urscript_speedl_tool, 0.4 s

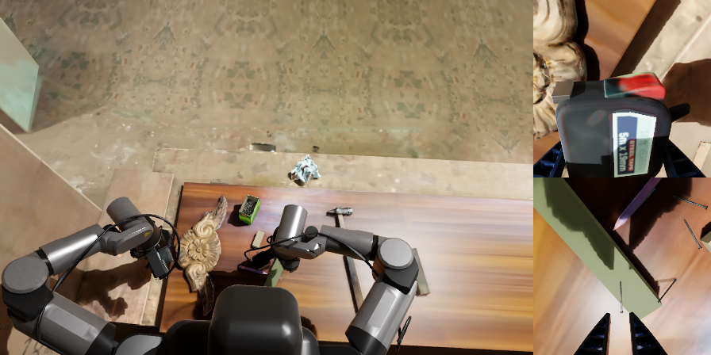R 80 1208 258, -1 100 -6, -46 5 89, 15. L -330 1189 275, 3 100 -7, -88 0 -48, 67. Camera 1326, 2 91 41, 100 -2 0

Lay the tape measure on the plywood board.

speedl(in_tool([0.000, 0.000, 0.000, 0.00, 0.00, -0.01]), a=5) # right
rq_move(217) # right
speedl(in_tool([-0.044, 0.266, 0.032, 0.01, -0.15, 0.46]), a=5) # left
rq_move(190) # left
